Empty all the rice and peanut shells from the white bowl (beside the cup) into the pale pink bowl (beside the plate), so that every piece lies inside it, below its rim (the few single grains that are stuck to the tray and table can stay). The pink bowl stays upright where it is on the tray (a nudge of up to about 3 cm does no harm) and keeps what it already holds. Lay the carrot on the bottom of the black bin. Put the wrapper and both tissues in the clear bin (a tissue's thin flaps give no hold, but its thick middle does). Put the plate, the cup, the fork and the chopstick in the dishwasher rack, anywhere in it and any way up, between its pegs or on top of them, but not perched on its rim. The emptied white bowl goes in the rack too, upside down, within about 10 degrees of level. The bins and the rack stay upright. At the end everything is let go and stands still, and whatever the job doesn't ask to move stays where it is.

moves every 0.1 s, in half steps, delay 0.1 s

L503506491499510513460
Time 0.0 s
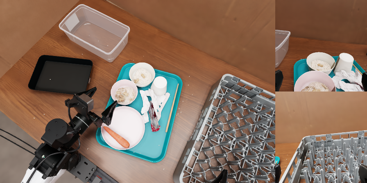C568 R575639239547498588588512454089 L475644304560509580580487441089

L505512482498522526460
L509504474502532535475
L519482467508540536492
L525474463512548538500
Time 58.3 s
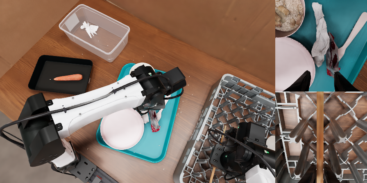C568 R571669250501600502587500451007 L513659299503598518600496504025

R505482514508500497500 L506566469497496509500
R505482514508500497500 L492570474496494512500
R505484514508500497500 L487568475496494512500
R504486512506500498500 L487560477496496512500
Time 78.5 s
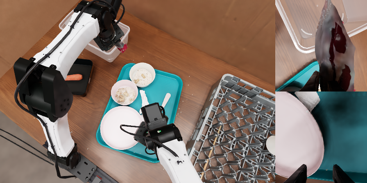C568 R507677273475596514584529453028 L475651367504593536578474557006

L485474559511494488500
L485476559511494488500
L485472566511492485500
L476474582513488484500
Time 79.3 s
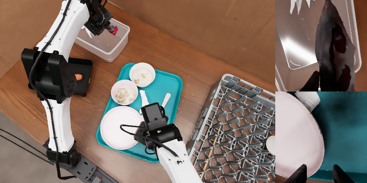C568 R507677273475596514584529453028 L465652387505590543568465564006

L489524551504490488500
L497538546500496490500
L506538540500500493500
L510548532497500492500
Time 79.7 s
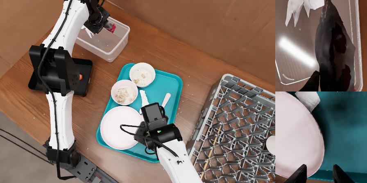C568 R507677273475596514584529453028 L462661394504591541564466569006

L512550528500502493500
L513552525500502493500
L513536518500502493500
L511538512497502495500
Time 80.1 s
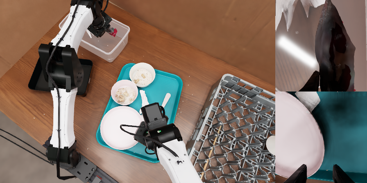C568 R507677273475596514584529453028 L462672397505592539564468570006

L510532515
L511524519501500494500
L511516516503500493500
L511510516503500493500
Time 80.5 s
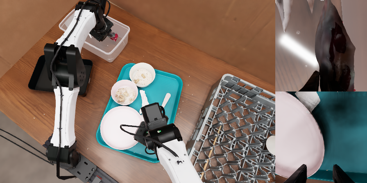C568 R507677273475596514584529453028 L462680397504593535564470571006

L510504515503500493500
L510502515503500493500
L511498516505500494500
L511496516505500494500
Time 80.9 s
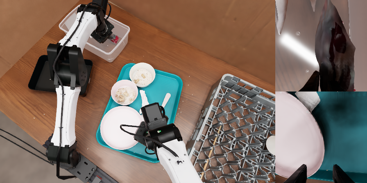C568 R507677273475596514584529453028 L462684398504594534564472571006

L511496516505500494500
L510496515503500493500
L510490515505500494500
L512484514505500494500
